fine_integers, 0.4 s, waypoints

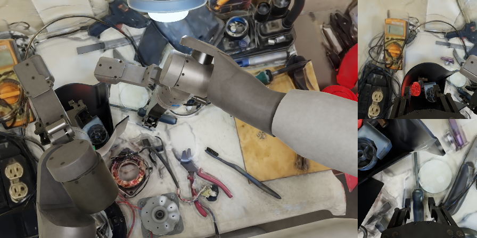R 457 41 24, 15 28 -95, 90 -44 1, 31. L 421 191 199, 65 21 -73, 31 -95 1, 42. Camera 123 43 965, 31 -6 -95, -19 -98 0
45730,4132,2418,-25048,-15619,-4110,3119,42134,19094,19906,-27930,-4455,-10940,4220

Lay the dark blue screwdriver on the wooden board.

45534,4170,1618,-24987,-15480,-3996,0,42141,19093,19915,-27872,-4395,-10944,4186
